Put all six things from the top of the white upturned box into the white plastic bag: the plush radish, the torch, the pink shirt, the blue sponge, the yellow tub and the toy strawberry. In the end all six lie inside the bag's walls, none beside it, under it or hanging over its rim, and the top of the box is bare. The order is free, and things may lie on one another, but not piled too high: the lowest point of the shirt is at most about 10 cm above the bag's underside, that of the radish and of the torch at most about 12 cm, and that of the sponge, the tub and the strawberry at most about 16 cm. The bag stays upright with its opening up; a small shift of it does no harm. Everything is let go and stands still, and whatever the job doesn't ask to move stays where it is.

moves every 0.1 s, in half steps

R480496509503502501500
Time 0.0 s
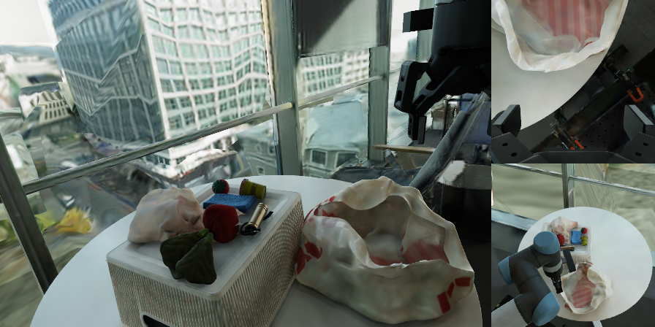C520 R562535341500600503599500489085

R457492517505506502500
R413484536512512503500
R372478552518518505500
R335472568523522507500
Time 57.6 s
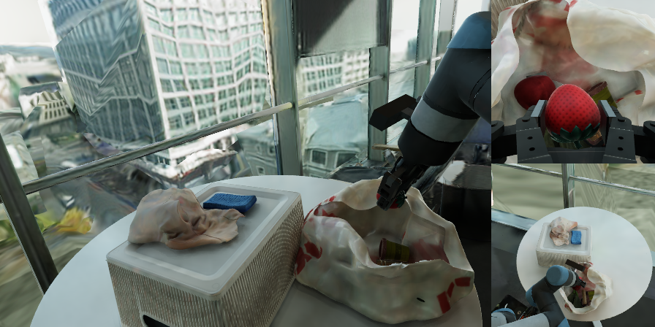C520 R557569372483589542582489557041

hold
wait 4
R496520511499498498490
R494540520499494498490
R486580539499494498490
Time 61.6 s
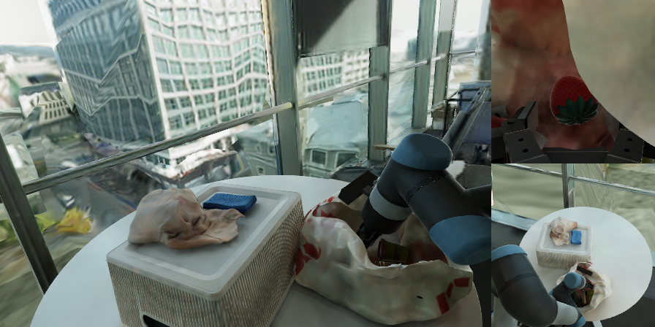C520 R550610390482589542580488559058

hold
hold
R503480492500500500527
R508460483500500500527
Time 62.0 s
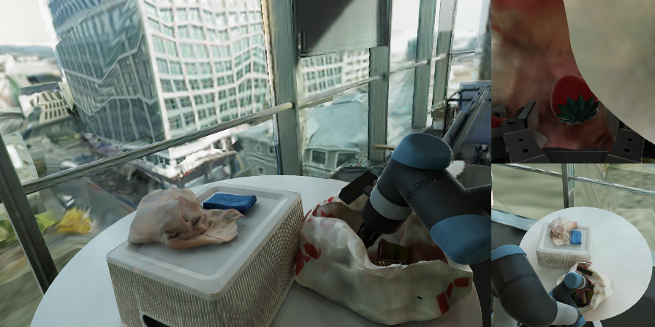C520 R550609390482589541580489559058

R517418464502500499527
R524380446502500499527
R530346430498496496515
R536322417493490494500
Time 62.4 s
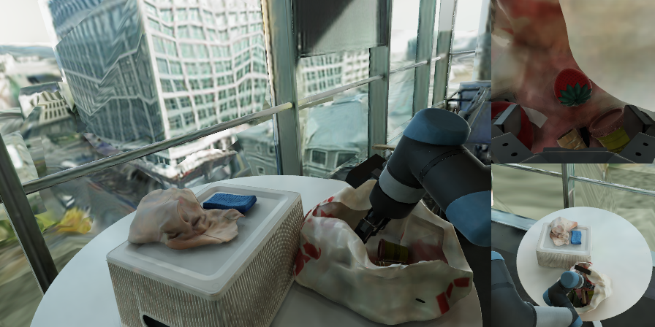C520 R552597384482589541580489559084

R531306412487484490500
R528296409484478488500
R476322449479472483500
R426348491477466482500
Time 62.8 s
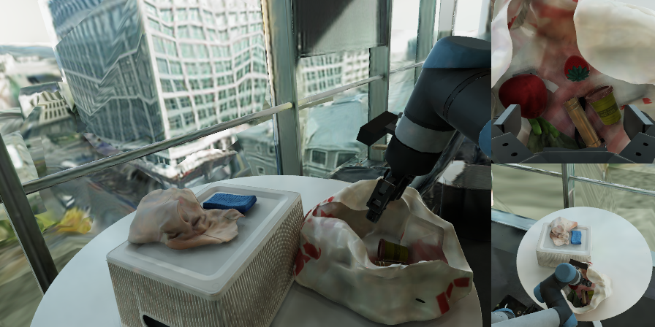C520 R555575375484593533574489566084

R376398541477466482500
R343440580477468482500
R321472605479470483500
R309496618479472483500
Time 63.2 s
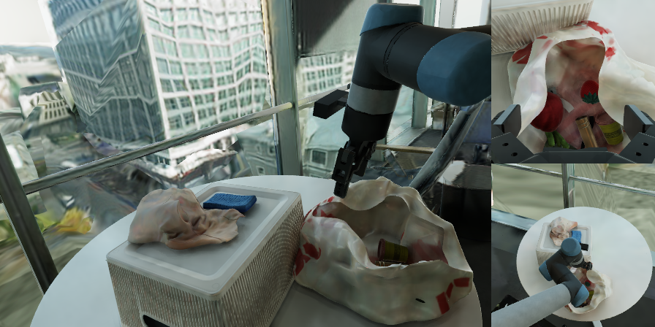C520 R538565382487597522564491577084

R304508625482472484500
R303514628482474484500
R303518628482474484500
R305520627482474484500
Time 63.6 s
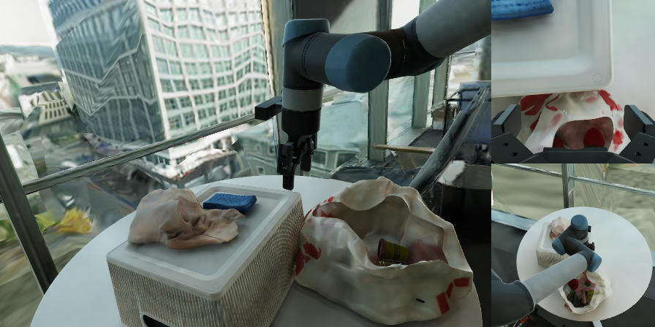C520 R515566397491599513554494584084

R314524610483476486500
R326530591483478486500
R341540561484480488500
R356550535486480489500
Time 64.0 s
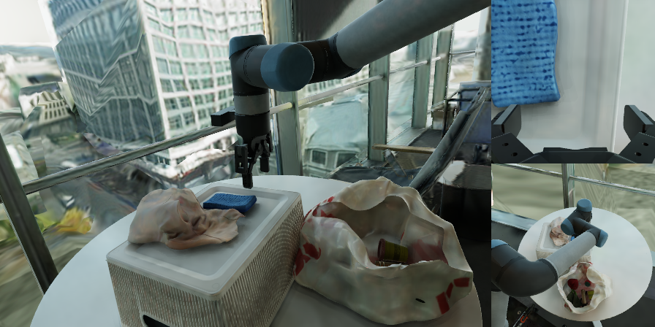C520 R495569409496600505546498589084

R376550511489484490500
R392548493490486493500
R411536476493490494500
R425526463497494497500
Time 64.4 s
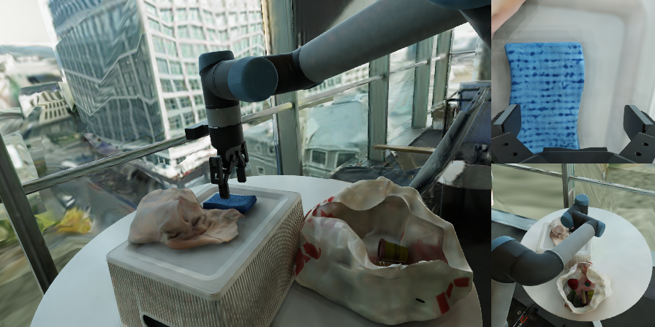C520 R481574409499600500541500591084

R441516460
R452510460
R466506471
R477504482
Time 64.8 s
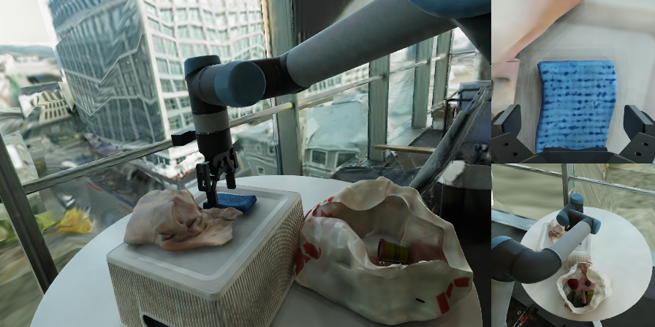C520 R476575404500600499540501592084

R484504489
R491504495
R493504499
R496504500
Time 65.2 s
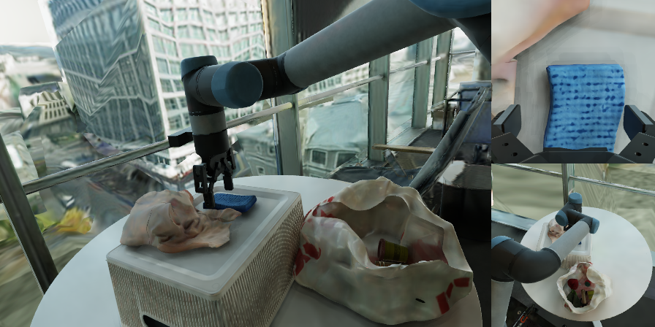C520 R474576403500600499540501592084

R496504502
hold
hold
hold
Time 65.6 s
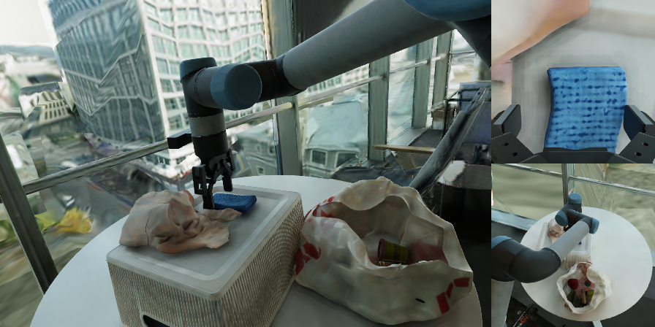C520 R474576403500600500540500592084

hold
hold
hold
hold
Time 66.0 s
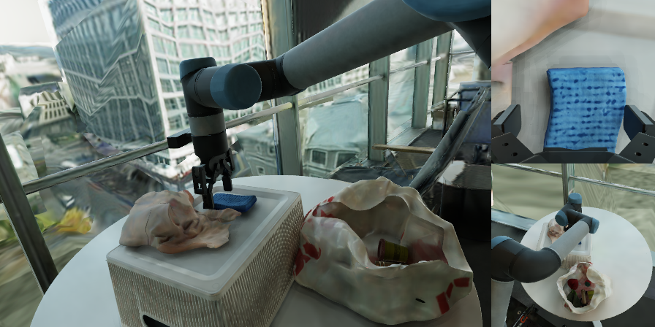C520 R474576403500600500540500592084

hold
hold
hold
R502508510
R504516518
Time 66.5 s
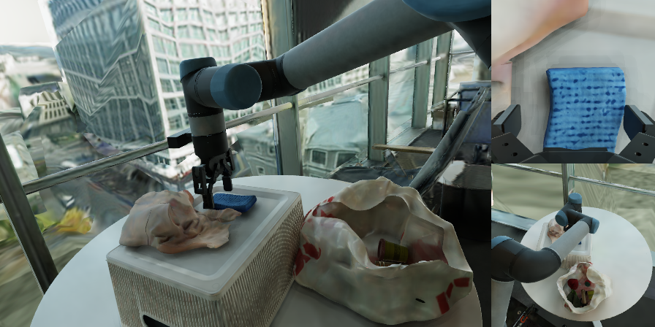C520 R474576403500600500540500592084

R501522523
R502524525
R500520520
R500514515
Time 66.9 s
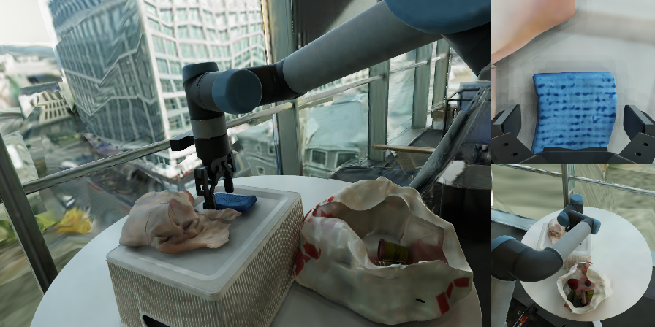C520 R474579406500600500540500592084

R500508509
R500506504
R499504503
hold
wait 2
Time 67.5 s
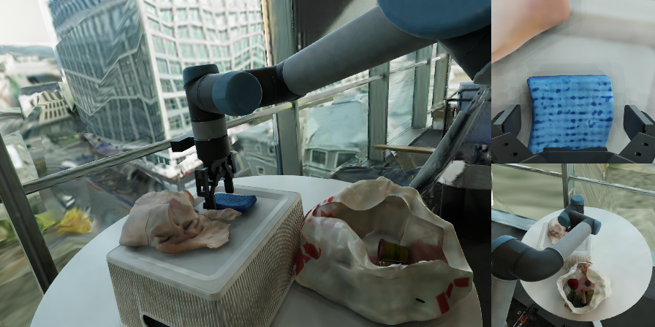C520 R474579407500600500540500592084

R500500500500500500460
R500500500500500500460
R500500500500500500460
hold
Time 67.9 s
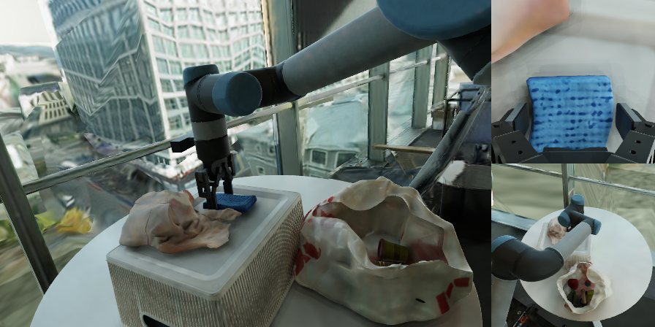C520 R474580407500600500540500592064

R500500500500500500460
R500500500500500500460
R500500500500500500460
R502500499500500500460
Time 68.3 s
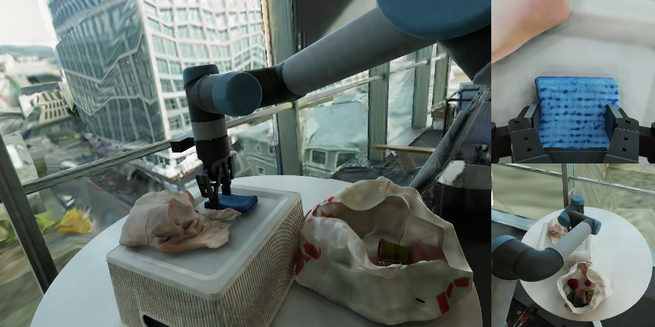C520 R474580407500600500540500592050

R500500500500500500460
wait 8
R502478499
R502456499
R511410495500502500490
R523368492500506500490
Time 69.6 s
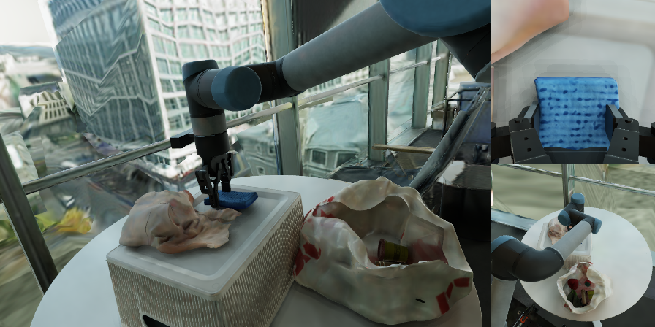C520 R475576407500600499540501592050

R574374474500510500490
R621392458500512500490
R665430443500514500490
R693464431500516500490
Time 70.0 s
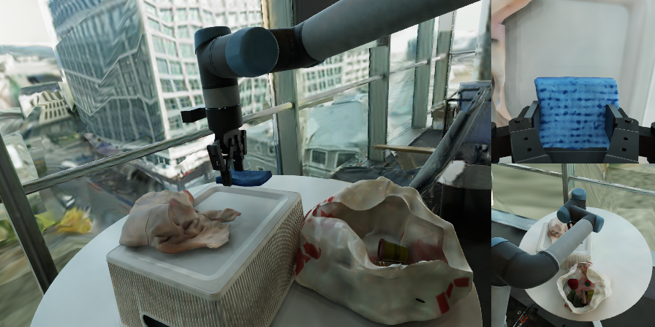C520 R487563403500600499544501590050

R709486424500516500490
R716500421502516499490
R720506419503514501490
R719510417503514501490
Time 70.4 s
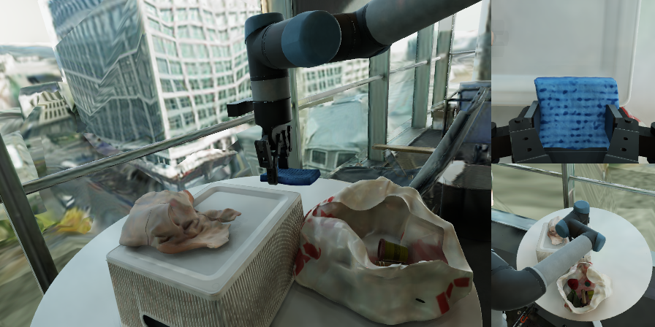C520 R512562394500600499550500587049

R721512416501514502490
R721512416500514500490
R714518420500514500490
R704524422500514500490
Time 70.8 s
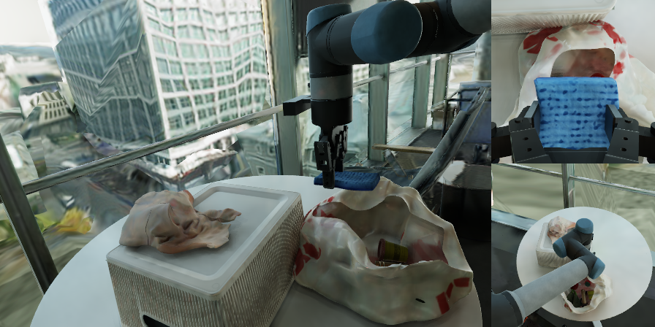C520 R538564385500600499555501584049

R677532431500514500490
R654538439500512500490
R617534453500510500490
R589530463500506500490
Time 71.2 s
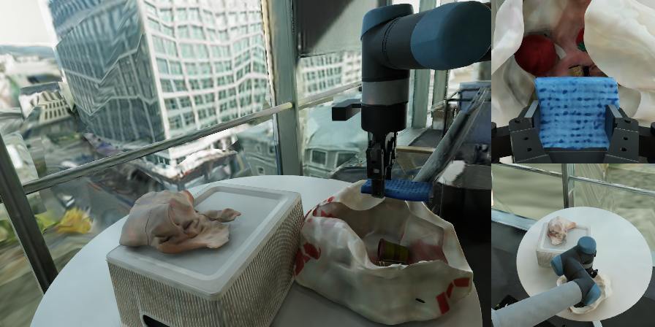C520 R558568378500600499559501581049

R558522477
R535514485
R518508492
R508502494
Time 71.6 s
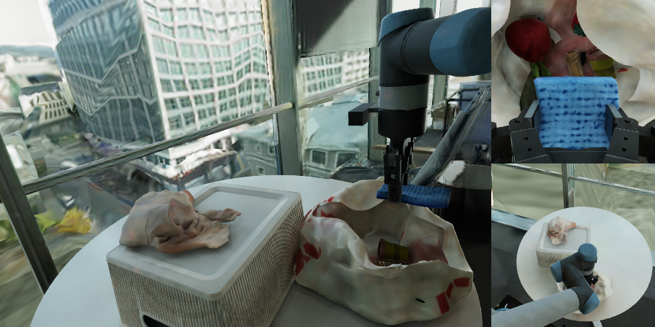C520 R563570376500600499560501580049

R505500496
R503500497
hold
hold
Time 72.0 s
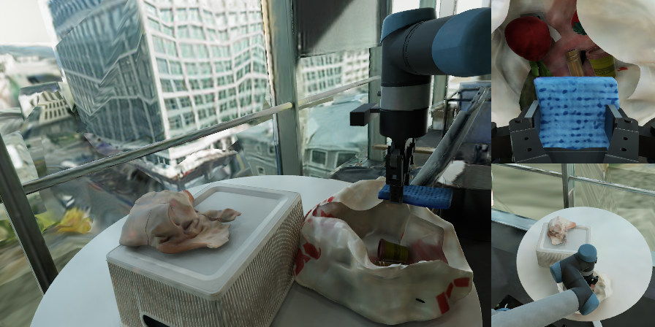C520 R563570376500600499560501580049

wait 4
R498522501
R496544502500496500490
R496590502
R496628502
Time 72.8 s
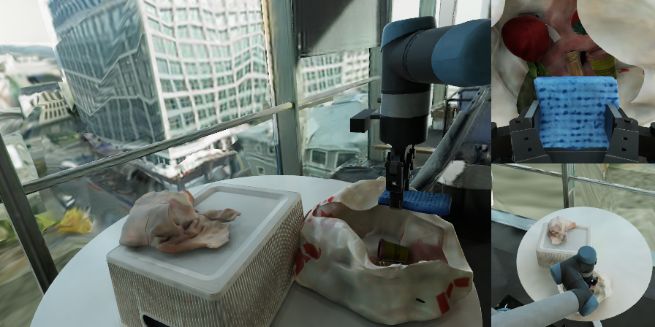C520 R563575376500600500559500581049

R497646499
R497652499
R498642496
R498630496
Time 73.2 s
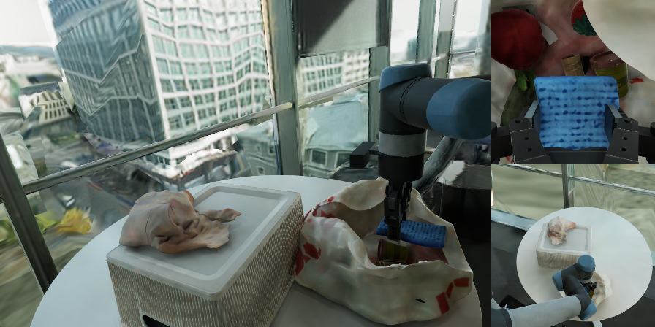C520 R563592376500600500559500581049

R498608496
R498588496
R498560496
R498538496
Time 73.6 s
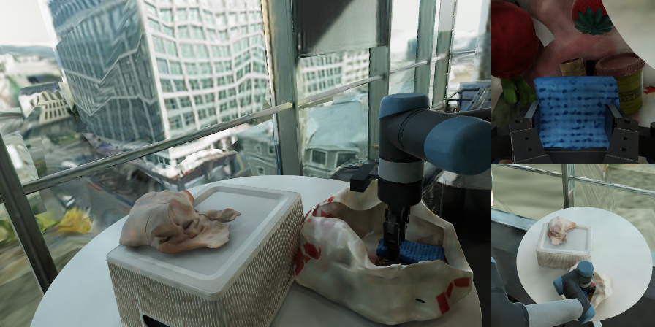C520 R563602376500600500559500581049

R498522496
R499512498
R499506498
hold
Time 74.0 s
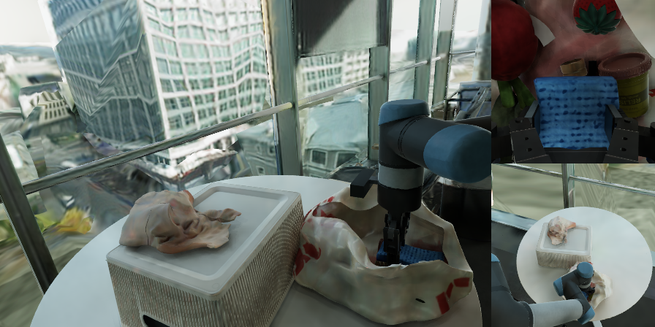C520 R563605376500600499559500581049

hold
hold
R498496501500500500527
R500494500500500500527
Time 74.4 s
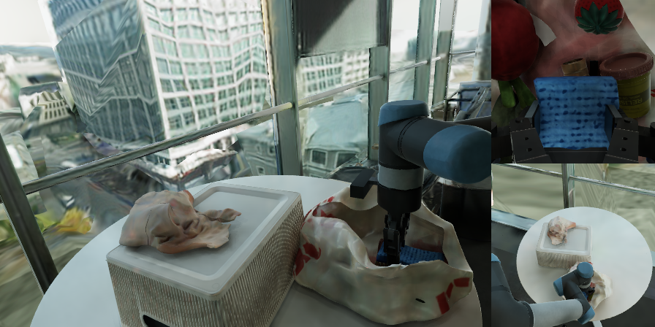C520 R563605375500600499558501581049

R498492501502500499527
R499492503502500499527
R500494504502500499524
R500496504502502499508
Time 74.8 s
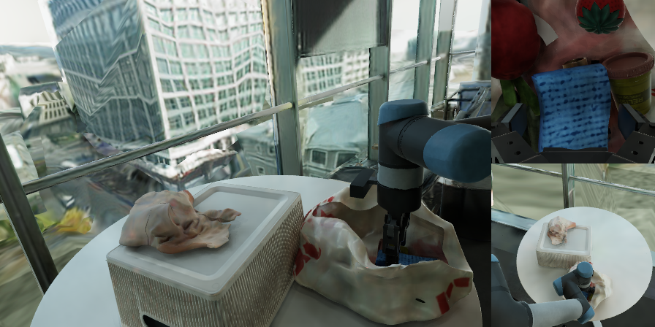C520 R563605375500600499558501581076

R500496504
R500496504
R500496504
R499498503
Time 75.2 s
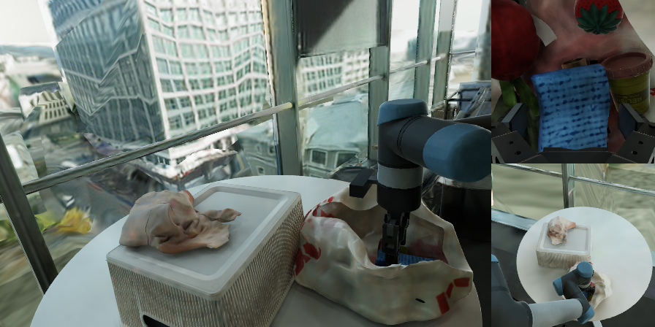C520 R563604375501600499559500581076

R501498502
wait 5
R500480500498498501509
R500458500498498501509
R500410500498502501509
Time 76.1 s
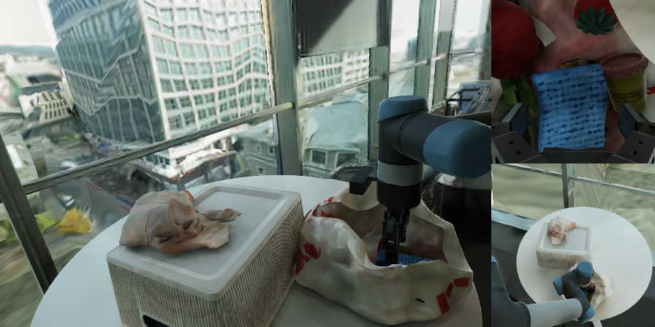C520 R563602376501600500559500581079

R500368500500506500509
R498326501500520500500
R496298500500534500500
R458300510500548500500
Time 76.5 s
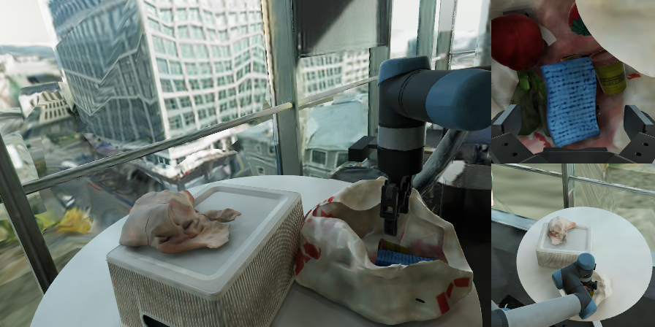C520 R563584376500600500564500577085

R423310518500558500500
R372354532500560500500
R333394542500560500500
R304432551500556500500
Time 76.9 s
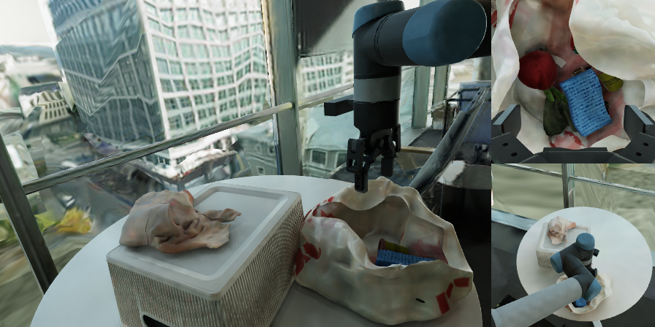C520 R550564380500600500581500559085

R287458556500556500500
R277474558500554500500
R273484560500554500500
R270488559498554501500
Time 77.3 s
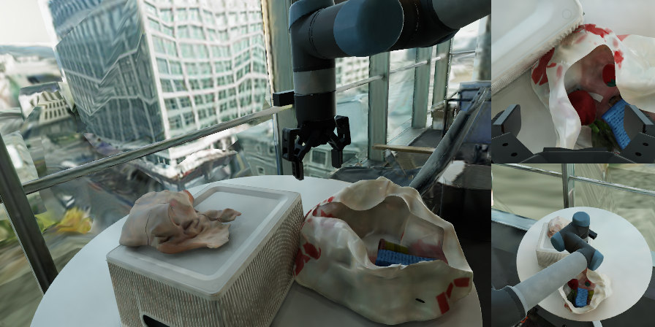C520 R525560387500600500592500539085

R270492559498554501500
R270492559498552501500
R270494559498552501500
R270494559497552499500
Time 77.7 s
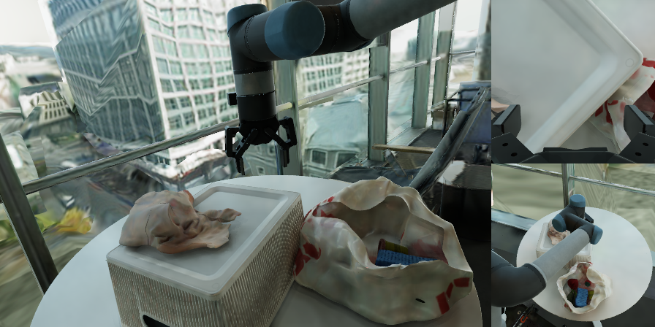C520 R498558395500600500598500518085

R270494559497554499500
R278500556499552498500
R285508553499550498500
R314524544500546500500
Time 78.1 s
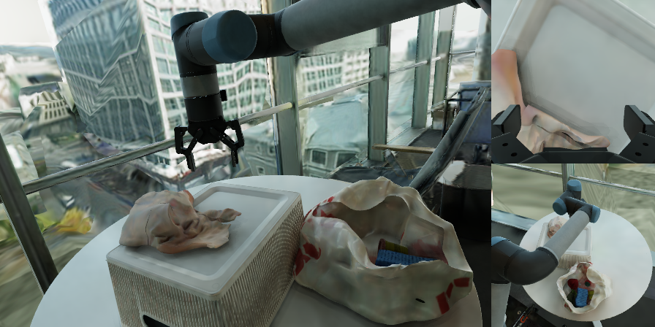C520 R471557403500600500600500497085

R340538537500540500500
R379544527500532500500
R410544520497524499500
R444536511497514499500
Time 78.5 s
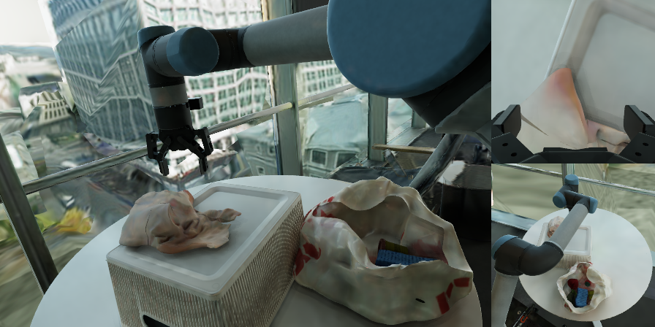C520 R455560407500600500598500482085

R467526505497508499500
R481518502
R490514498
R495512498
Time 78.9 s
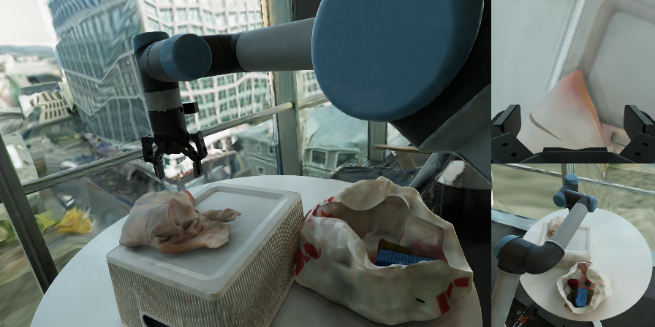C520 R452562408500600500598500480085

R497510497
R497510497
R497506497
R499504498
